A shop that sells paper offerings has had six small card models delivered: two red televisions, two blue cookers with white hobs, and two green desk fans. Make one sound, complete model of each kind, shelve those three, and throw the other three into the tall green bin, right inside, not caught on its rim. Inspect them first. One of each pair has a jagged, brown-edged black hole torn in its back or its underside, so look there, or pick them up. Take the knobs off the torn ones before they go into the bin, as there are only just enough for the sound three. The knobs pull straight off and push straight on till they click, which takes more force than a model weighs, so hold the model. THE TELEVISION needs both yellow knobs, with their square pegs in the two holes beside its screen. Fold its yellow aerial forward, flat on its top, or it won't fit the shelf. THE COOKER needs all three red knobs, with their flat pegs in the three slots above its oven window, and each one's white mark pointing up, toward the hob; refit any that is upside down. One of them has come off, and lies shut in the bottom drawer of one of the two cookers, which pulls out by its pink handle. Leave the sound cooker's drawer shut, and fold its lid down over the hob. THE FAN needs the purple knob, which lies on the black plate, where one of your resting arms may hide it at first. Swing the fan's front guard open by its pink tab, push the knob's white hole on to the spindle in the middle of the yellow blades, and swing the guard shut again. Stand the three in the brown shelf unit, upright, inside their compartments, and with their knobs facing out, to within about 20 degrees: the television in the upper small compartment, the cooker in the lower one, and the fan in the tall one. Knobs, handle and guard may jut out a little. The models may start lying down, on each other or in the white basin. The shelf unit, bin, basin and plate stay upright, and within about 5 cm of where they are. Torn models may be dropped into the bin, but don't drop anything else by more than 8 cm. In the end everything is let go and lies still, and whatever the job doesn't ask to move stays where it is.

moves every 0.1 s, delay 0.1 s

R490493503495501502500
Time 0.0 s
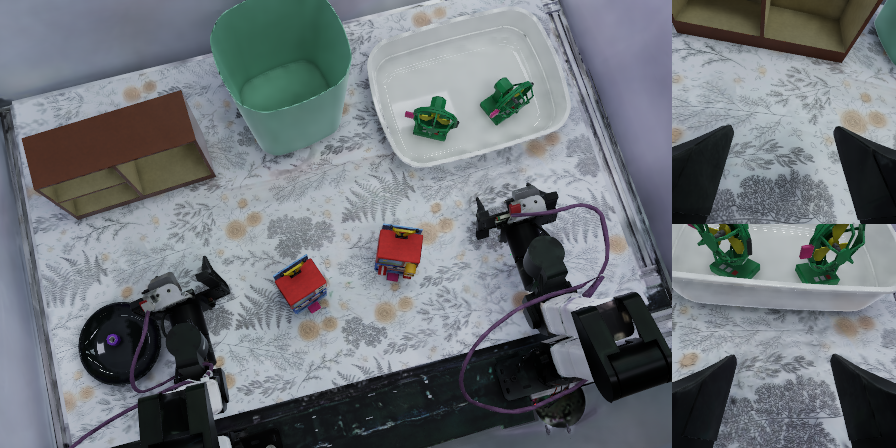C576 R584826344478522595596485525091 L434833310469521593593485534092

R480485505491502503500
R472474507488503505500
R471467509486505505500
R478478502481507504500
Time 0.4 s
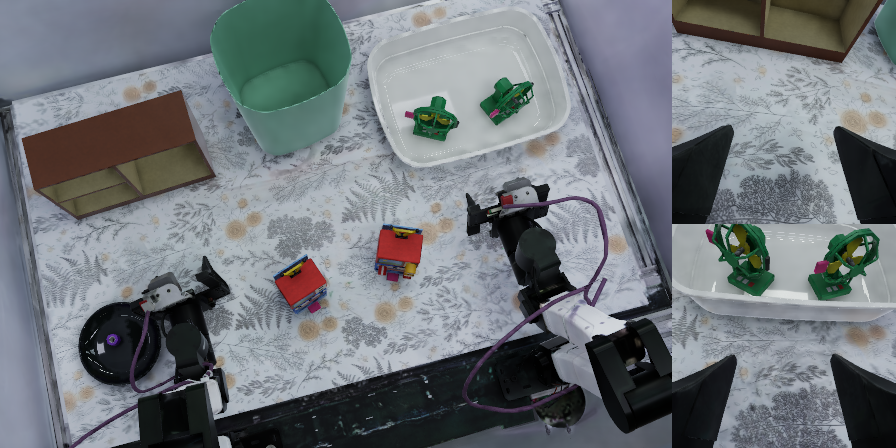C576 R576816347475524594595490528091 L434833310469521593593485534092

R483488495477508502500
R485490491477508501500
R486484490480508501500
R487479489483508502500
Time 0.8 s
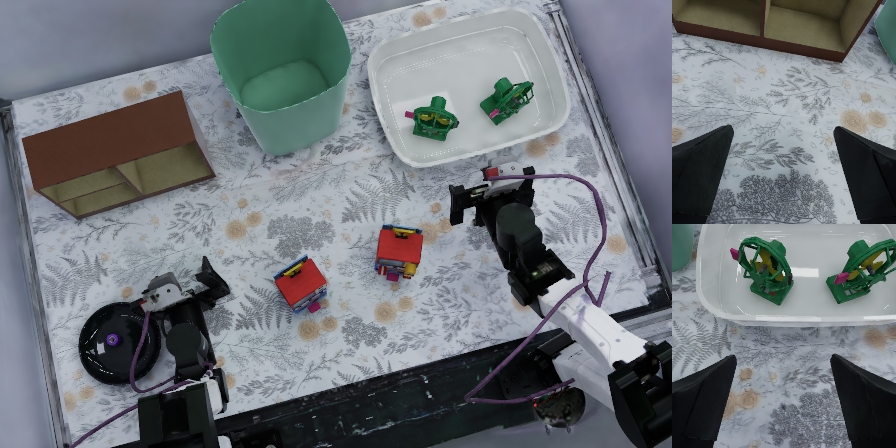C576 R569812347477539589596497526091 L434833310469521593593485534092

R488477488484508502500
R489478487485507502500
R489478487486507502500
R490482487487507501500
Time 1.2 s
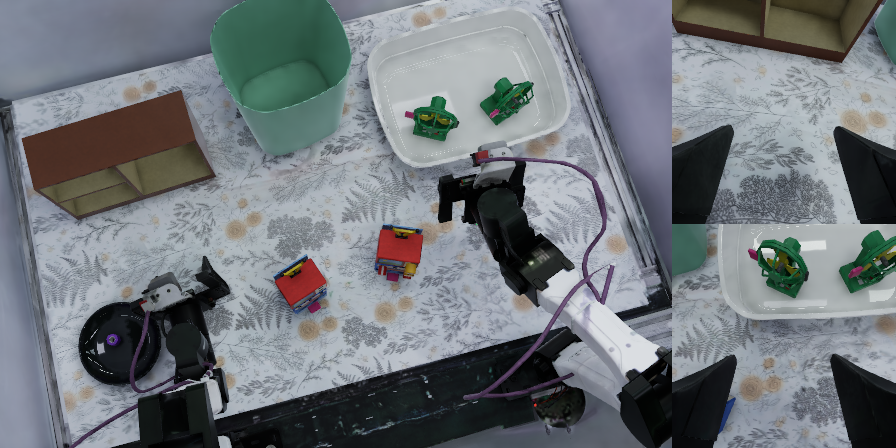C576 R563805345479550584597503523091 L434833310469521593593485534092

R490484486487507501500
R489483485488507501500
R489481485489507501500
R488479484489507501500
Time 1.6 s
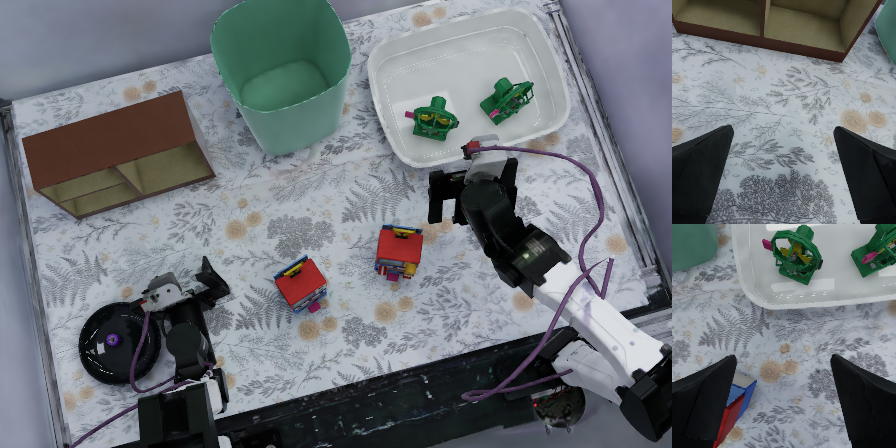C576 R558801342480559578598507520091 L434833310469521593593485534092

R488480483489507500500
R488480481489507500500
R488481480489508500500
R489483478489508499500
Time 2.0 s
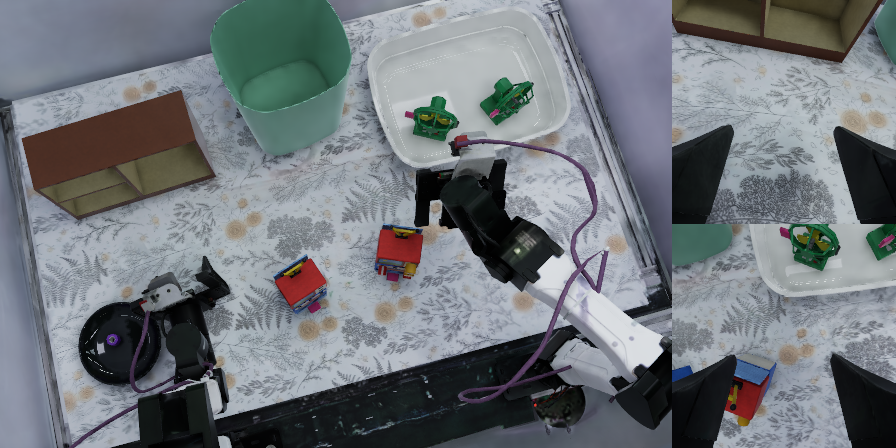C576 R552795337480567572598511517091 L434833310469521593593485534092

R489484477489509499500
R490486475489509498500
R491488474489509498500
R492491473489509497500
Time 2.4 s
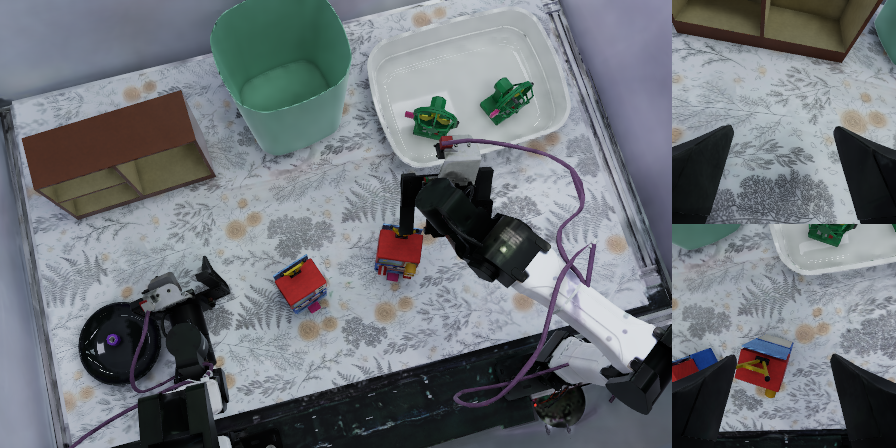C576 R546791331482574565598513513091 L434833310469521593593485534092

R492494473489509497500
R491499472489510496500
R491502472489510495500
R491506473489511495500
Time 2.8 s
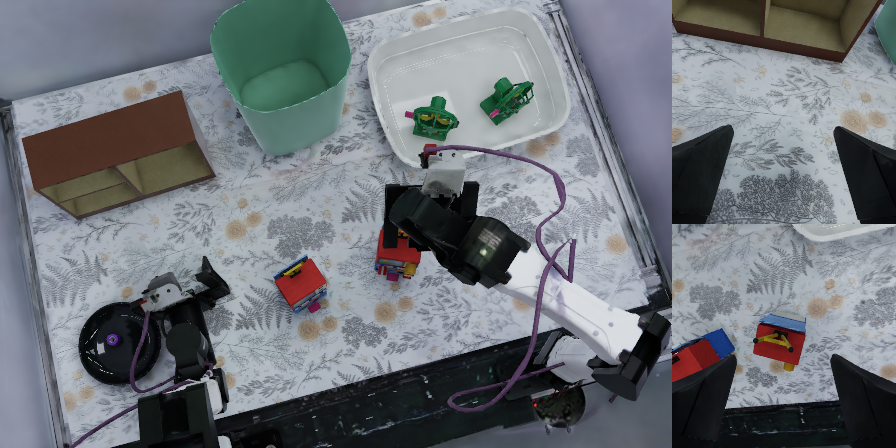C576 R540790323485581556599513507091 L434833310469521593593485534092

R492508475489511494500
R494512479490512494500
R494514482490511494500
R496518488490511494500
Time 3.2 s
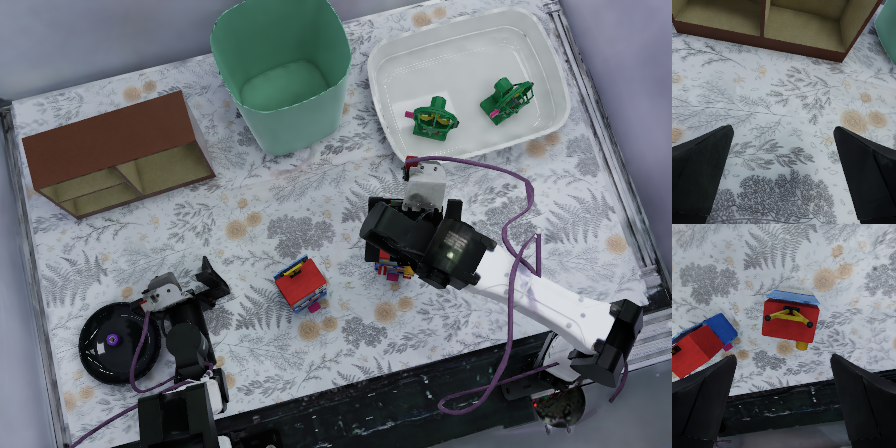C576 R535796315494588547600508497091 L434833310469521593593485534092

R497519493490510495500
R500517499491509495500
R502515503492508496500
R502507503495506498500
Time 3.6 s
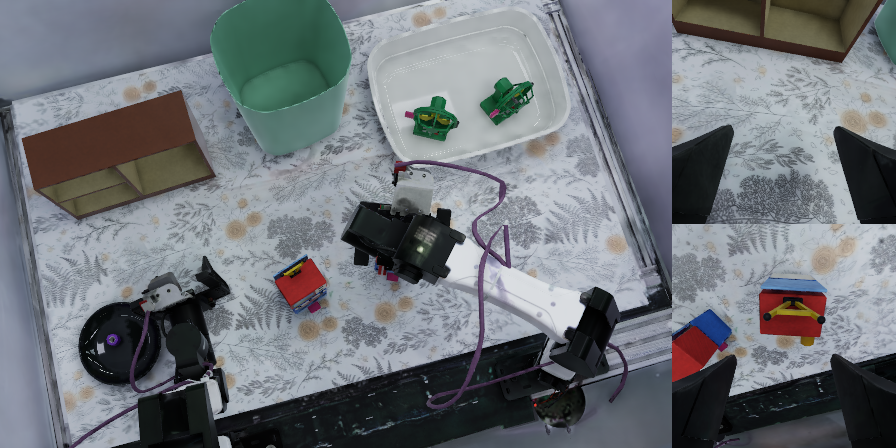C576 R533803313501592539600502491091 L434833310469521593593485534092

R504505506497505499500
R505504506499504499500
R505506507500503499500
R504506506500503499500
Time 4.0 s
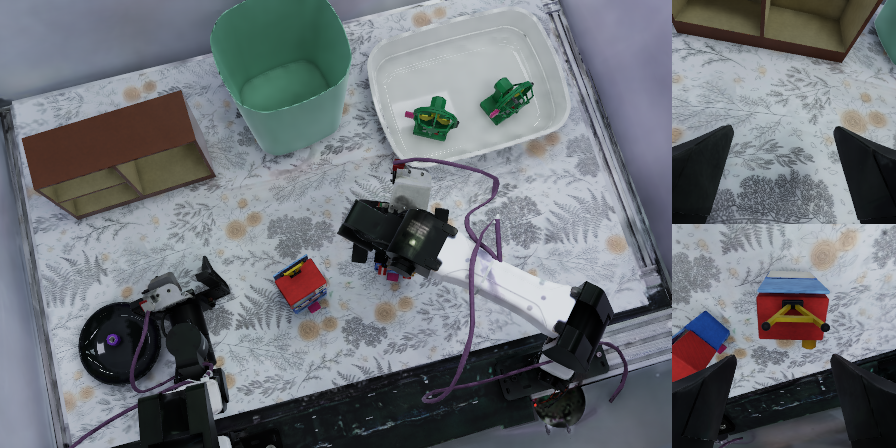C576 R533805314503593536599501489091 L434833310469521593593485534092

R505508506500503499500
R505508506
R505510507
R505510507
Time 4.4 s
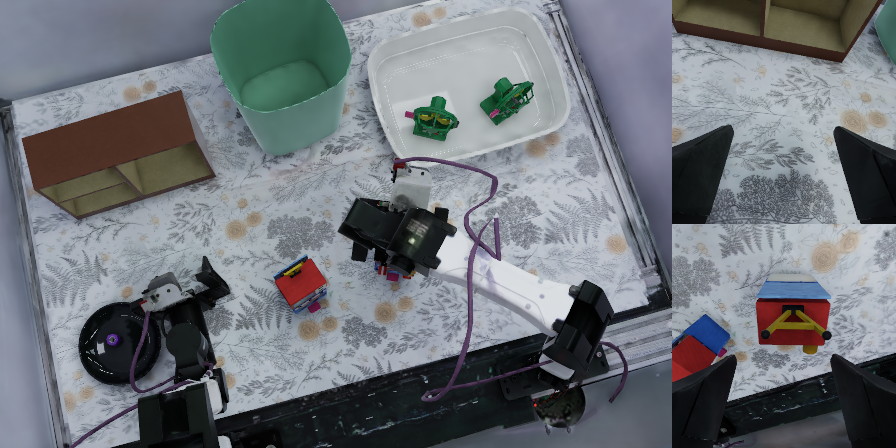C576 R533807315503593536599501488091 L434833310469521593593485534092

R504507506
R504505505
R504502504
R505502503
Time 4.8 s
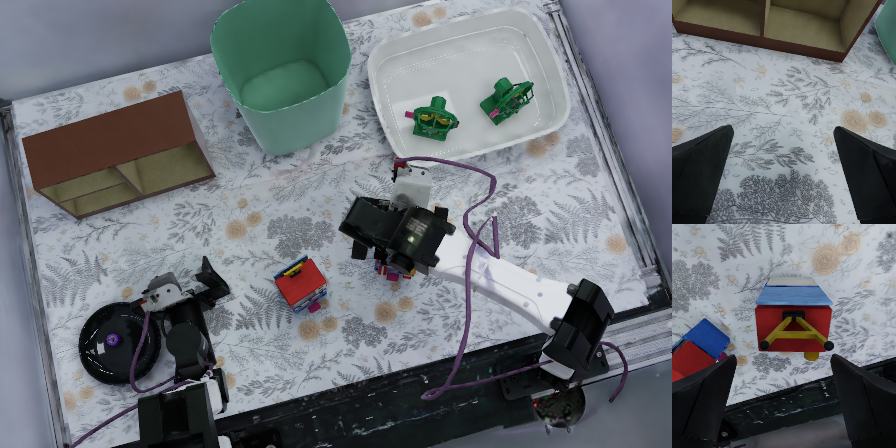C576 R533809316503593536599502487091 L434833310469521593593485534092

R506502503
R506502503
R505502503
R504501501
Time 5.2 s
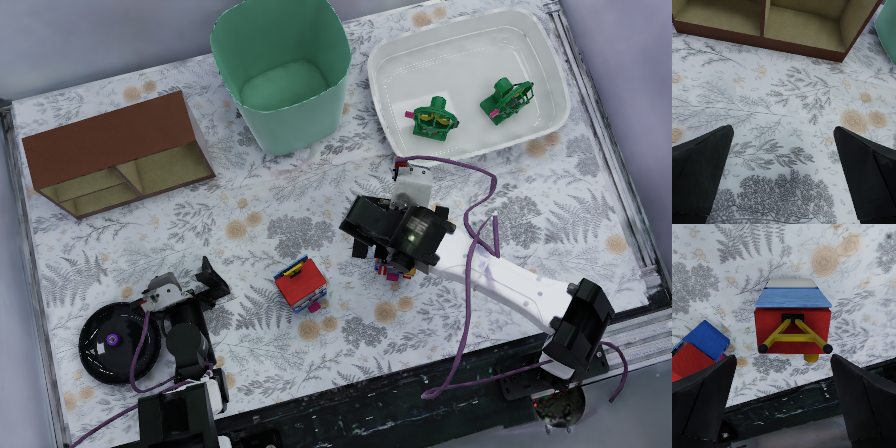C576 R534809316503593536599502486091 L434833310469521593593485534092

R502501500
R502501499
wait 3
R505503505
R509506510502500499500
R509509511
R504509511
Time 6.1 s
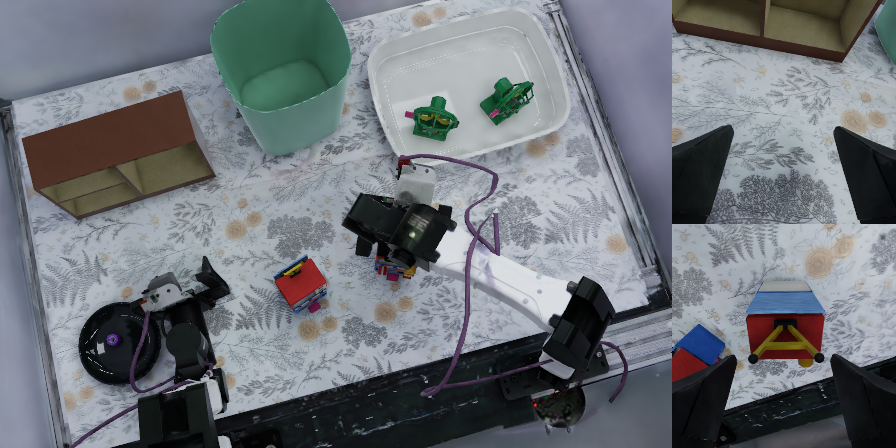C576 R536811317506594535599499485091 L434833310469521593593485534092

R498507512504499503500
R496507513504499504500
R496508514504499504500
R496504512504499504500
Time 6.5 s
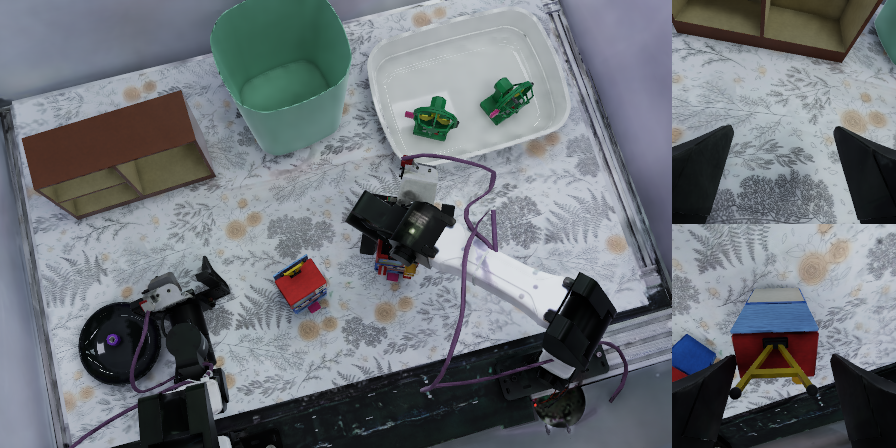C576 R538816318508594534599498484091 L434833310469521593593485534092

R494503511504499504500
R494502510504499503500
R495503510503499503500
R496503510503499503500
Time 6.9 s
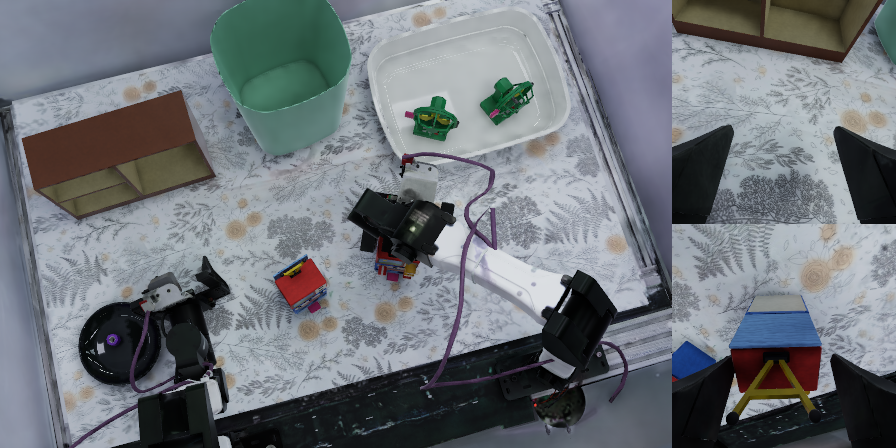C576 R538819320506593535599499485091 L434833310469521593593485534092

R497504509503499502500
R497504508503499502500
R496502507503499502500
R496500507502499502500
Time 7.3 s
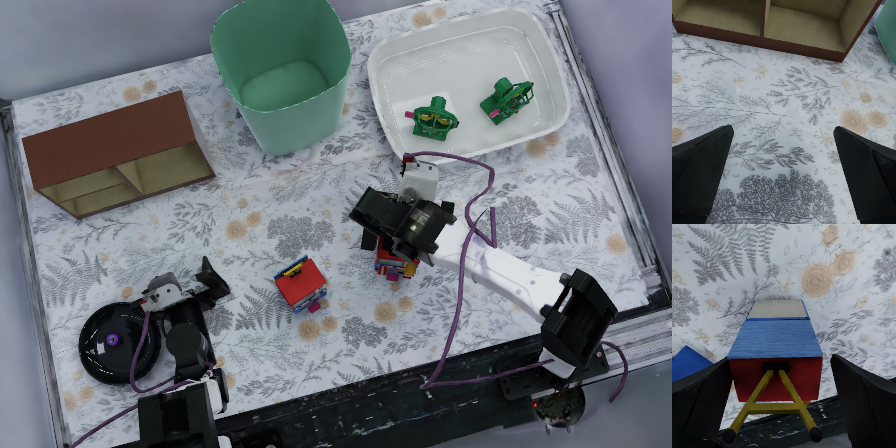C576 R538820321506593536599499485091 L434833310469521593593485534092

R496499507502499502500
R496498507502499502500
R496498506
R496498505
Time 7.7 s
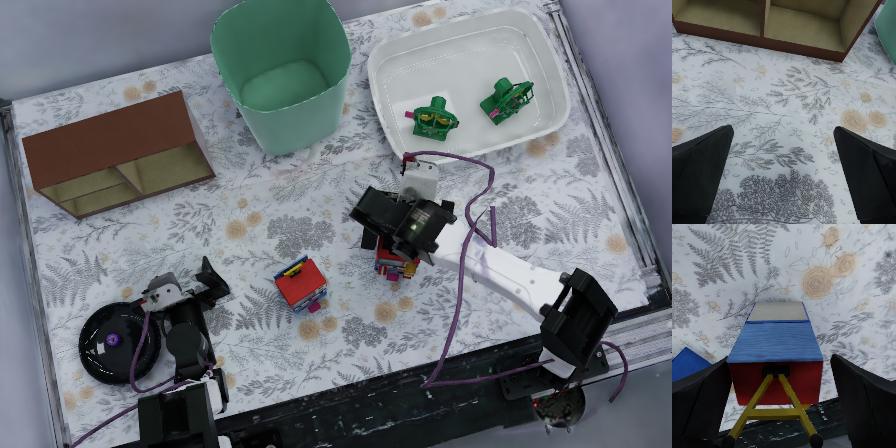C576 R538821322506593536599500485091 L434833310469521593593485534092

R496498504502499501460
R497499503502500501460
R498499502501500501460
R499499502501500500460
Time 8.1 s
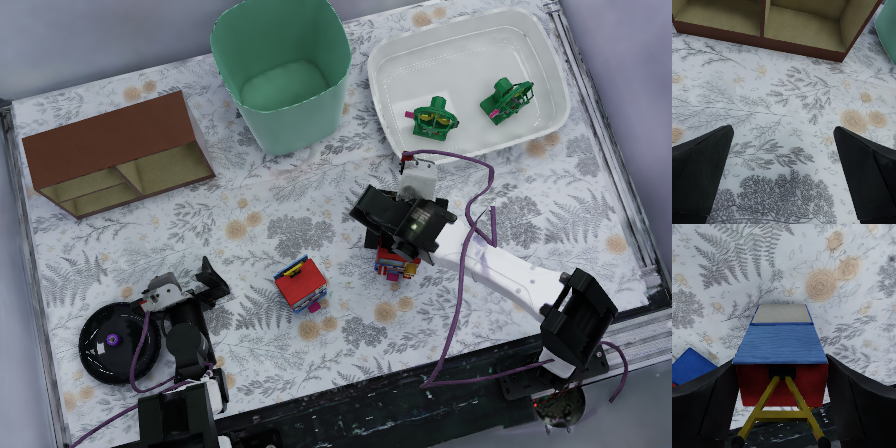C576 R538821322504593537599501485076 L434833310469521593593485534092

R499499501501500500460
R499499501501500500460
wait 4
R499488496
R498477491
R498466487
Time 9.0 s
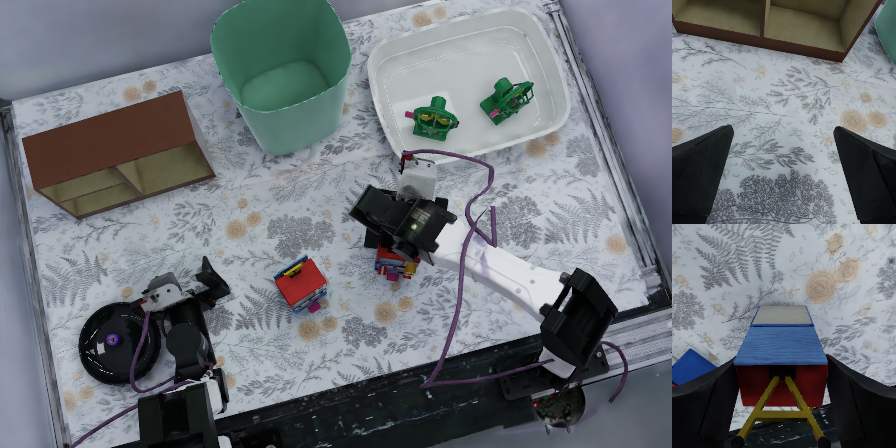C576 R538820323505593538599501486076 L434833310469521593593485534092

R498458483
R488460479499502506490 L503501501501501493460
R480463478498504512490 L506502502502501486460
R481472481498505512490 L506502502502501485468
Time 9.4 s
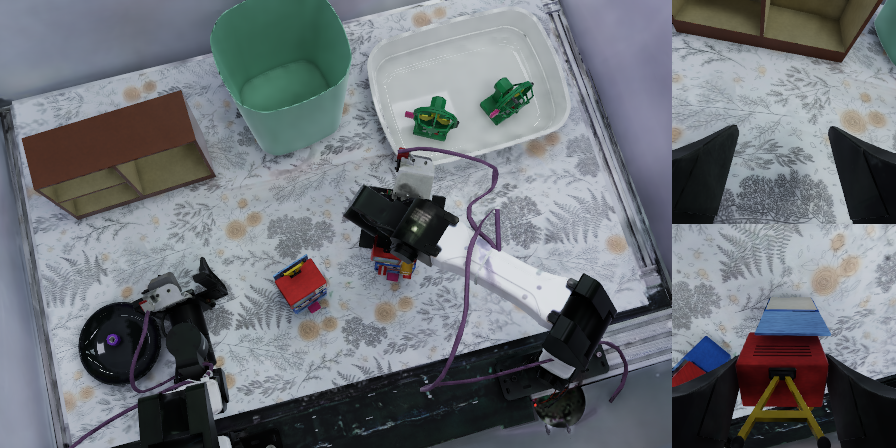C576 R534811321502592540599504486076 L435833310470522593593484534068

R474471487498505517490 L507500502503501481495
R467469491498506521490 L506497503504501479500
R470471493498505520490 L505493504504501482500
R464471501499505522490 L506491505505501481500
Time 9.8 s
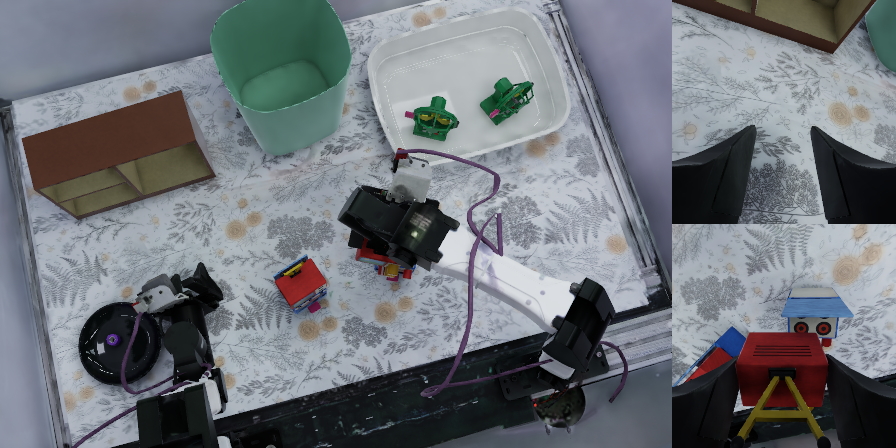C576 R528806320494591541597514482076 L437836309475527593589469533050

R459473508500504524490 L507489506505502479500
R461474510500504523490 L505489507505501481500
R456478516500504524490 L505488507505501480500
R456481522500505524490 L507487507505502480500
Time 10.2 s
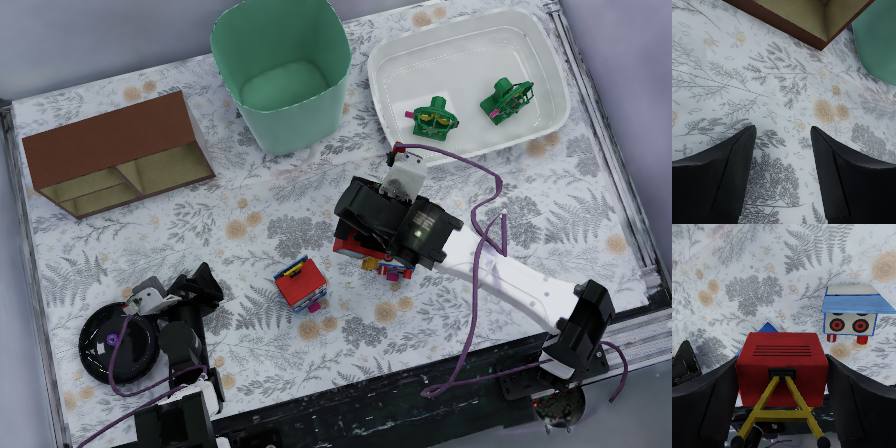C576 R520801323481588543593530479076 L440836309480530593582453533050

R458484523499505522490 L507487506504502481500
R455484525500505524490 L507485506504501480500
R451483525500505526490 L507484507504501479500
R454482521500504525490 L506485506504501481500
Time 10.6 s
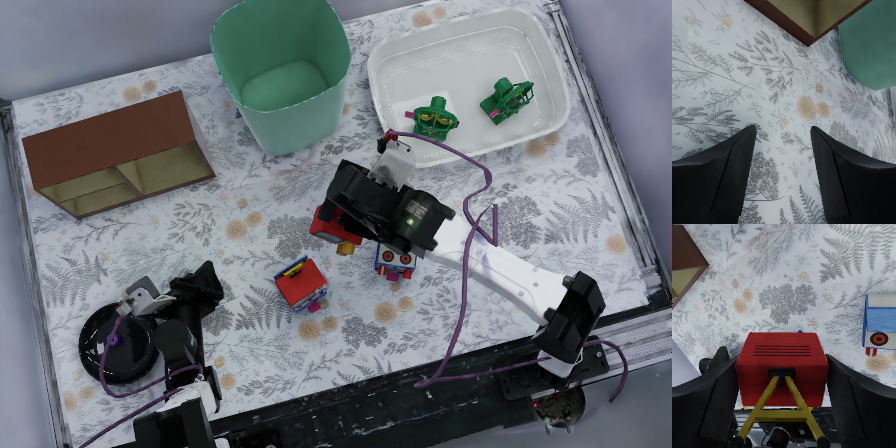C576 R511801330471584545587543475076 L443834310487532594572438531050

R450484520500504527490 L506486506504501479500
R447486519499504529490 L507485505504501478500
R452485515500503526490 L506484505504501481500
R451492513499503527490 L507480506504501480500
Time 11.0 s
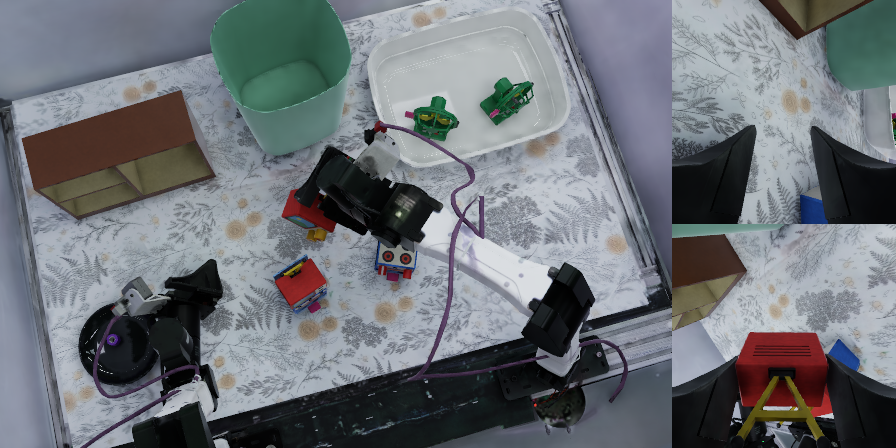C576 R500801336459577548577558472076 L445833310493534594559426532050

R451500511497503527490 L507478506504502479500
R458501507497502524490 L505480506504501482500
R455506505496500526490 L506479506503501480500
R453505503497499529490 L509479505502502477500
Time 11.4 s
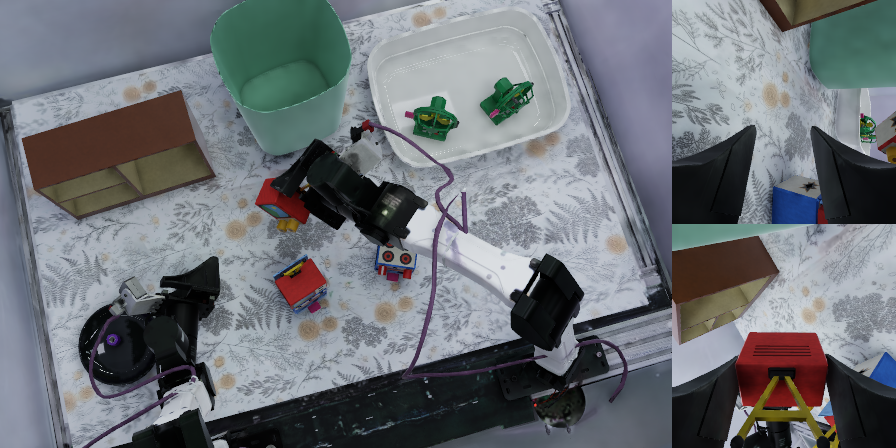C576 R490805340449570550564570469076 L448830310500534594545416531050

R460498501498498526490 L506480505502501482500
R459501500498498528490 L506477505502501480500
R457500499498497530490 L507477505501501478500
R456504497498497534490 L509475507501502474500
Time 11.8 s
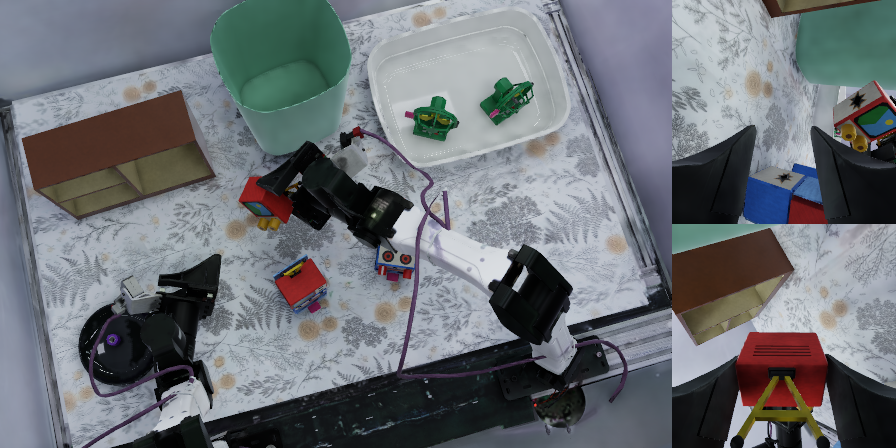C576 R482812342439561551551579466076 L451827311507535594528409531050

R457507496498496534490 L509474508501502474500
R466499495499496529490 L507477507501501479500
R474483494500495523490 L508478509500501479500
R479468493502495519490 L509478511499501479500
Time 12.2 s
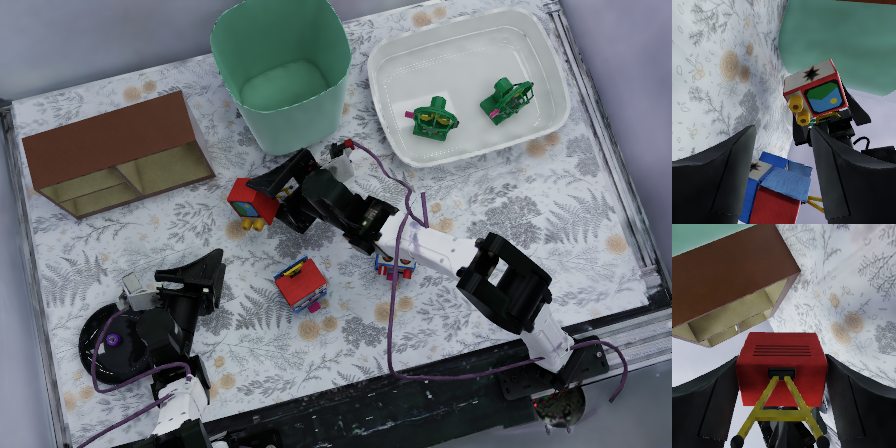C576 R475824344430551551535586463076 L454823312515534593508406533050

R483464492502495516490 L508478512500501481500
R487471491501495512490 L509480513500502484500
R489476490501495510490 L509485511499502486500
R490478489500495509490 L509489511499502488500
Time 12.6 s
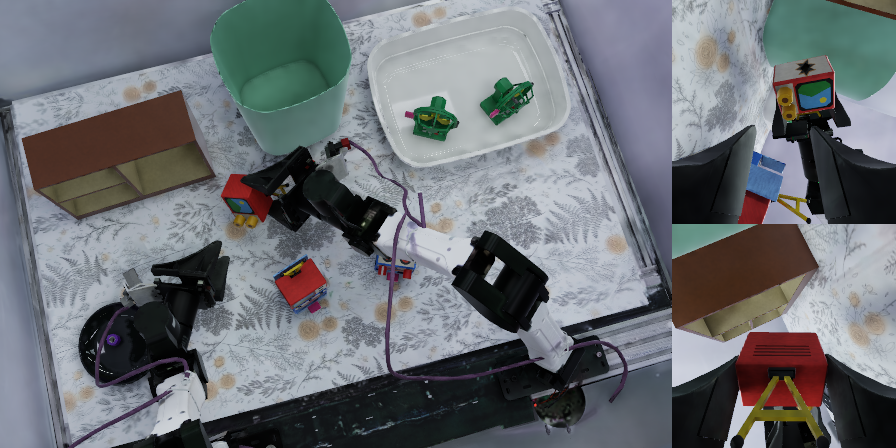C576 R472821345427544552529589465076 L456818315519532593492406534050

R491480490500495508490 L508490511499502489500
R494485491500496505490 L507491510499502490500
R497489494500498503490 L506489511499502491500
R500492498 L506489510500502492500
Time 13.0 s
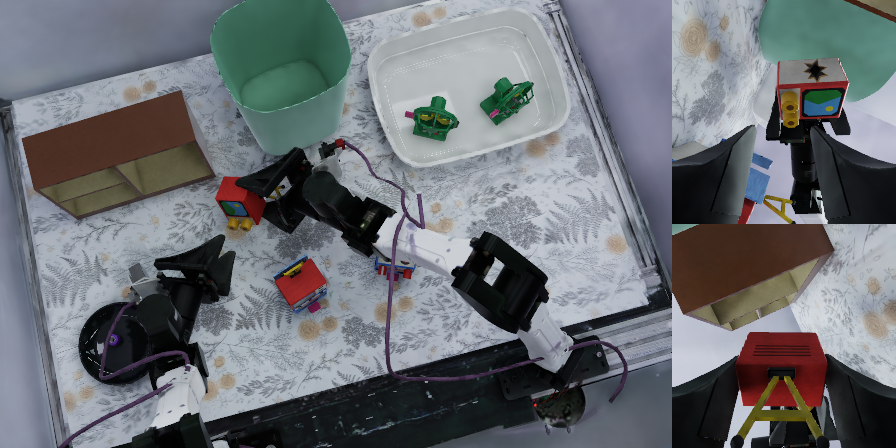C576 R469818343422539548524591465076 L458817317523532592482409537050

R501493500 L505490508500502495500
R502494501 L503493505500502497500
R502494501 L502494504
R502494501 L501493504
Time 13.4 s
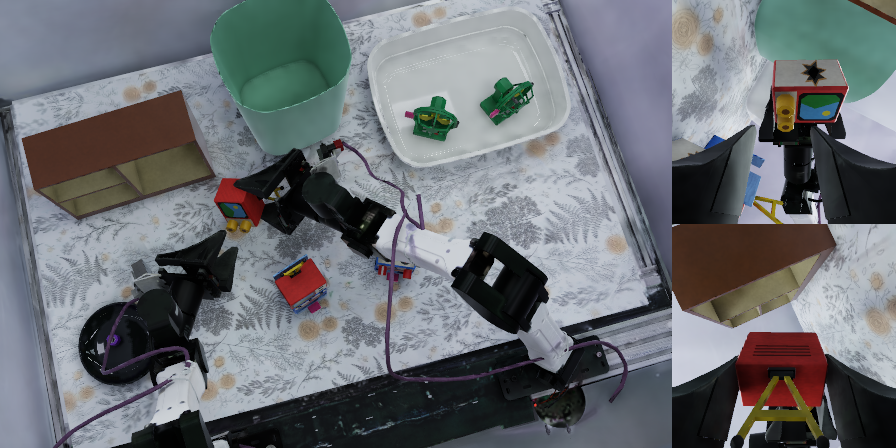C576 R469817342421539548524591465076 L459816319525533591479410538050

R501495501 L502493504
R501498501 L501494503
R501502501 L501496501
R501504501
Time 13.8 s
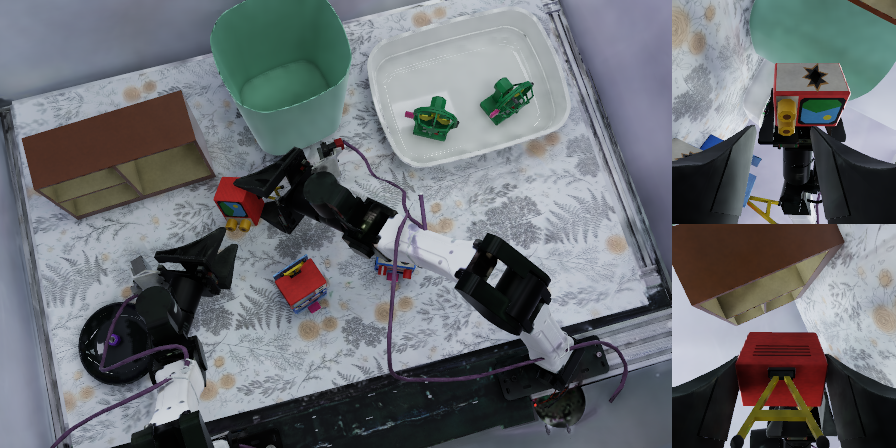C576 R469815342421538548523591466076 L459815319526531591479410537050

R501504501
R501504501
R501504501
R501504501
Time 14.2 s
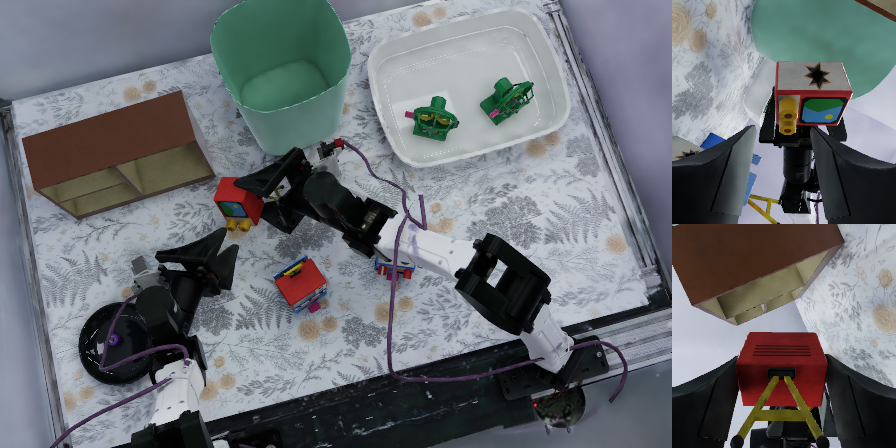C576 R469815342421538548523591466076 L459815319527532591479410538050

R501504501
R501504501
R501503501
R501503500
R500503500
R500503500
R500502500
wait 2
L501500504
L502501508
L503502512
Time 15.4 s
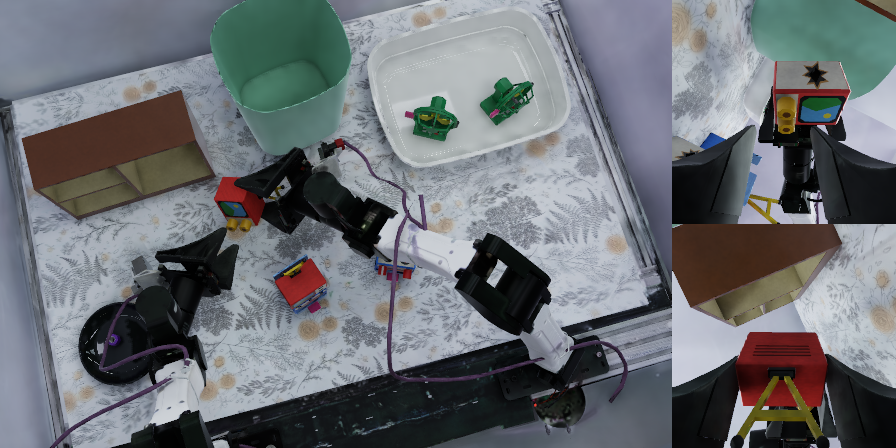C576 R469815342421538548523591466076 L460815319527532591479410538050

L502504514500500499500
L500506513
L499505512
L499503512
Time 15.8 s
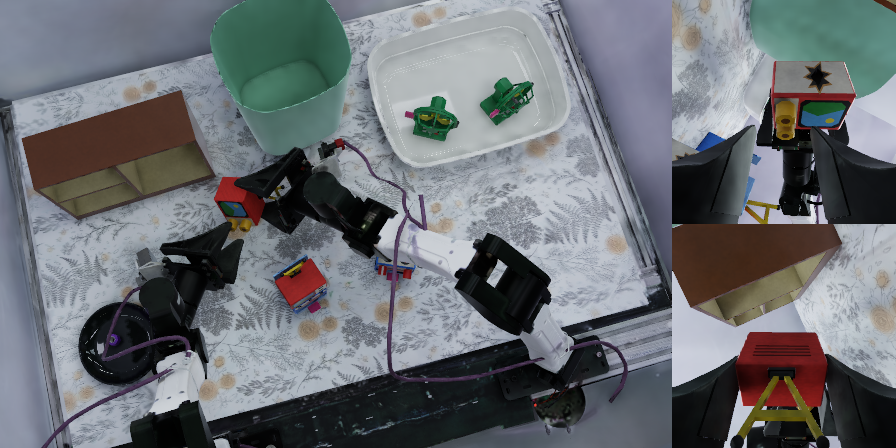C576 R469815342421538548523591466076 L462815322529532590479410539050

L499503512500498500500
L498503511
L497503510
L497505508
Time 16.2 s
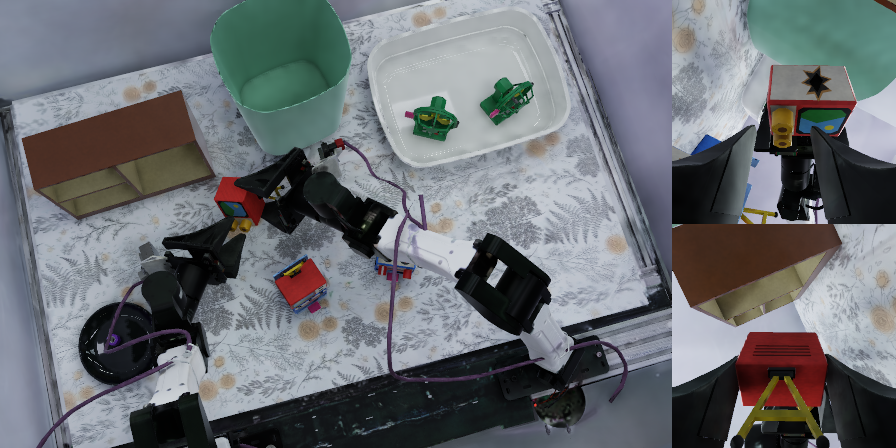C576 R469815342421538548523591466076 L463815324530532590479410539050

L497505507
L497505505
L497504504
L497504504
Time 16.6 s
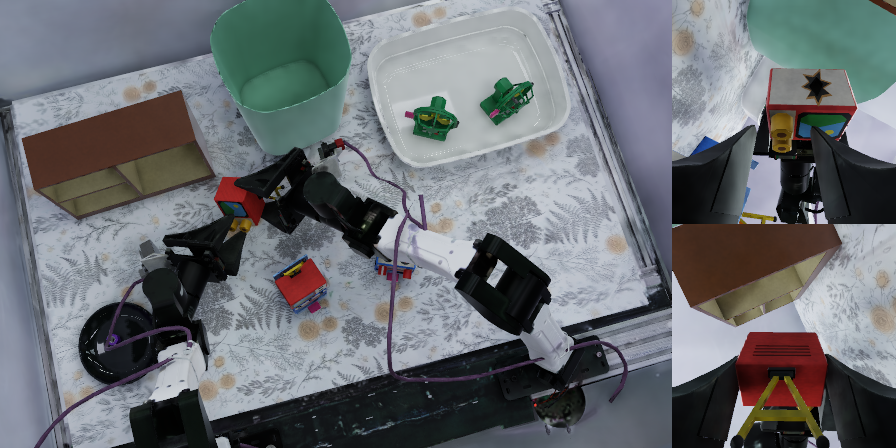C576 R469815342421538548523591466076 L463816325530532590478411539050

L497503504
L497503503500499500460
L498501502500499500460
L499499502501500501462
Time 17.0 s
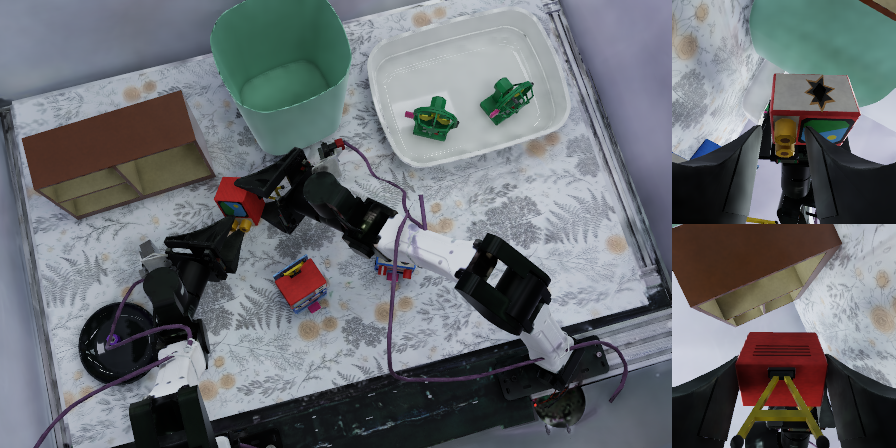C576 R469815342421539548523591466076 L462817326529533590478411540028

L500500500500500501484
L499500500500500501484
L499500500500500501484
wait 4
R501502503501501500490 L500498498
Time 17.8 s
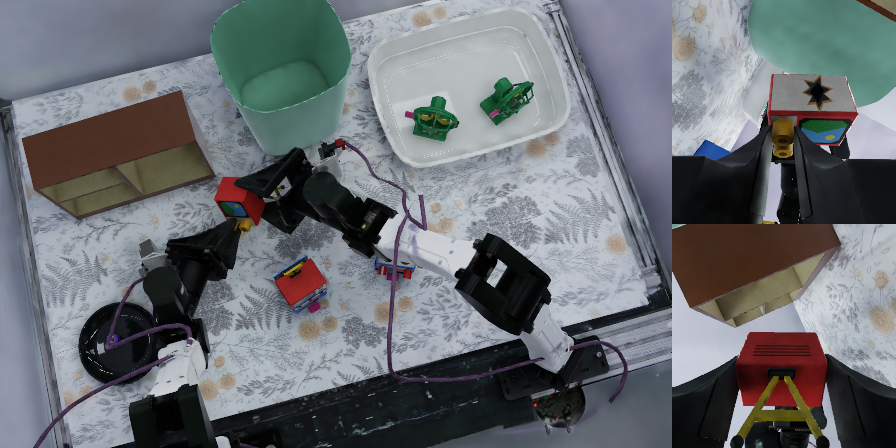C576 R469816342422539549523591465076 L462817326529533590478411539017

R503503506501502499490 L499497495500501500490
R505504508501503499490 L499496492
R506506511501504498490 L500495489
R506507511501504498490 L499494486501501499490
R508508514502505497490 L498493483
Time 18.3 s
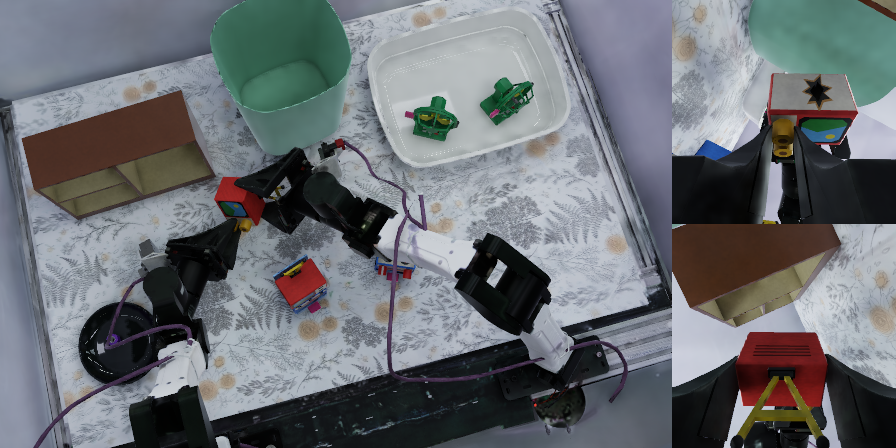C576 R469815342421538548523591466076 L462816326528533590479410539017

R510510516501507496490 L498493480
R512513518501508495490 L498493478501502498490
R513514519501508495490 L499494479500503498490
R512514516500506495490 L501497481499503498490
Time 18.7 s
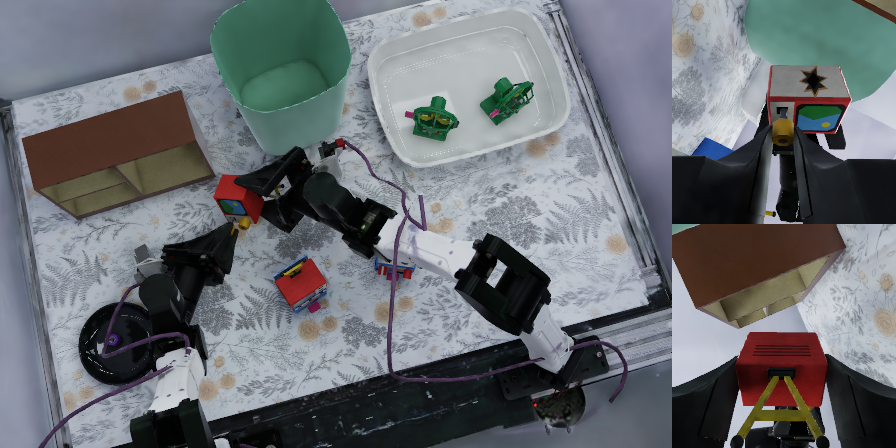C576 R469815343422537551522592466076 L460813324527531591479409537017

R510514513500504495490 L503504479497503497490
R510514511500504495490 L503508478496503497490
R509514510500503495490 L502509478495503497490
R509513510500503496490 L502509480496503497490
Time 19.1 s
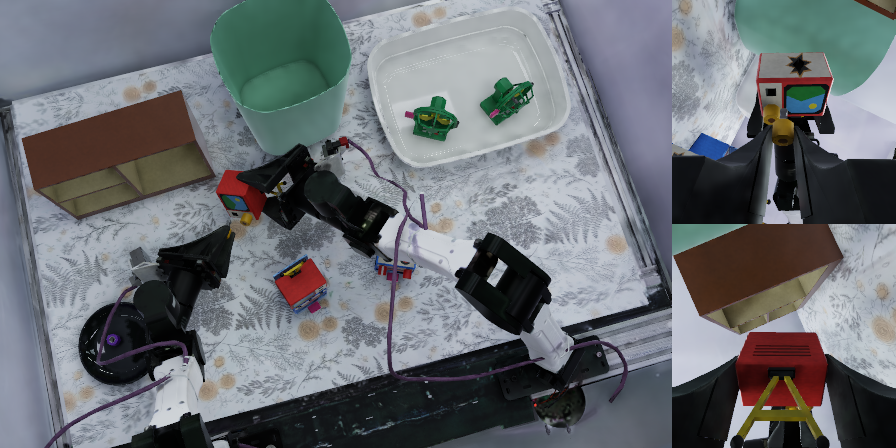C576 R470815345424538553522592466076 L460810321528529592480409535017

R508513509500503496490 L503509483496503497490
R508513509500503496490 L505511485496503497490
R508513509500502496490 L505511487496502497490
R508513508500502496490 L504510487496502498490
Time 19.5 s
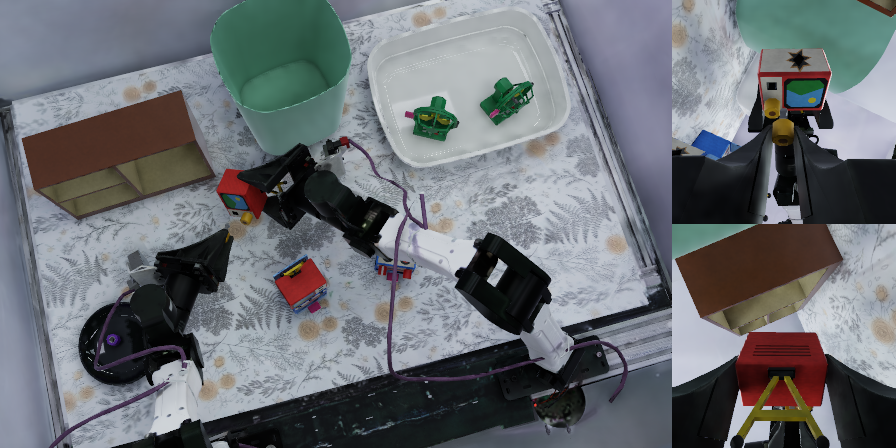C576 R471815346425538554522592466076 L459810320528529591480409535017

R507513507500502496490 L504510488496502498490
R505512505499501496490 L504510488496502498490
R502508501 L503509489497502498490
R500504499 L502506493498501498490
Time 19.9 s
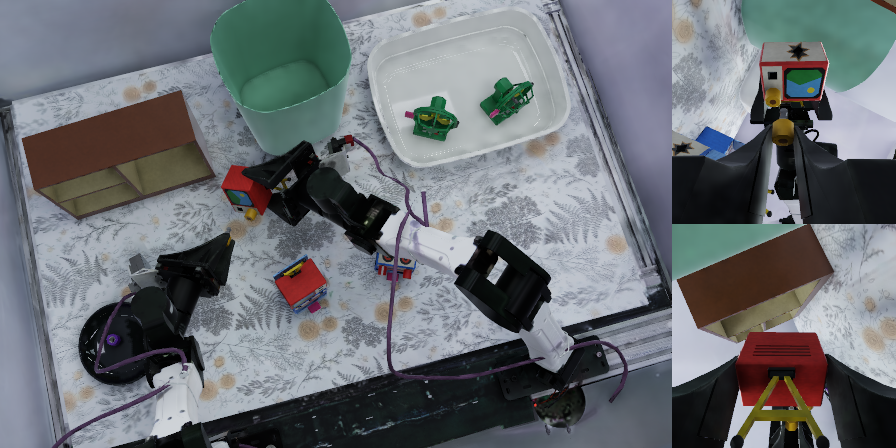C576 R473818348427540555524591465076 L460811318530530591479409537017

R499498499 L501503497
R499495500
R498495500
R498495500
